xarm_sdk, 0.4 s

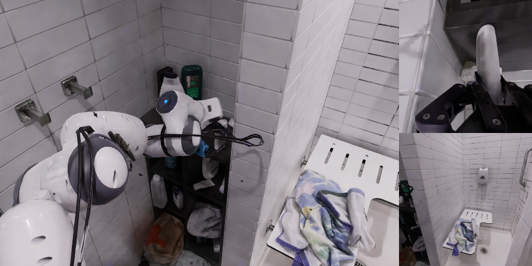R 798 -239 206, 53 -48 -70, 68 74 0, 25. Camera -93 -169 915, 78 1 -63, 1 -100 0
arm.set_servo_cartesian([797.8, -239.3, 206.4, -179.9, 45.7, 137.5])
arm.set_gripper_position(241)

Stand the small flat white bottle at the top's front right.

arm.set_servo_cartesian([809.6, -242.7, 205.4, -180.2, 46.0, 137.0])
arm.set_gripper_position(0)
